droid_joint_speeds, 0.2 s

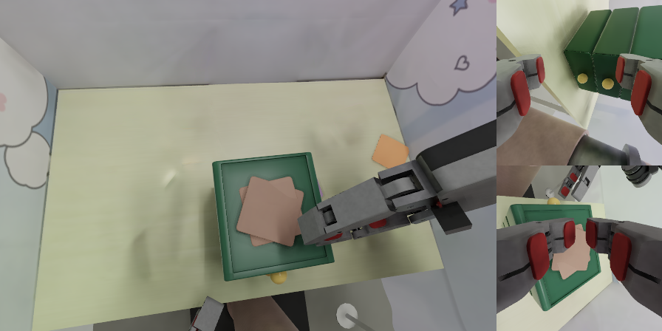R joints -45 104 -115 114 68 -119 90, 272 -23 299, -21 70 -68, 19 71 68, 22. L joints -94 -93 -74 -92 27 147 121, 139 136 91, 75 -50 -44, 36 -24 90, 106. Camera 285 102 629, 26 -14 -95, -11 -99 12

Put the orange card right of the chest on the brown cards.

[-0.20, -0.23, 0.44, 0.33, 0.29, 0.06, 0.08, 0.63, 0.00, 0.00, 0.00, 0.00, 0.00, 0.00, 0.00, 0.00]
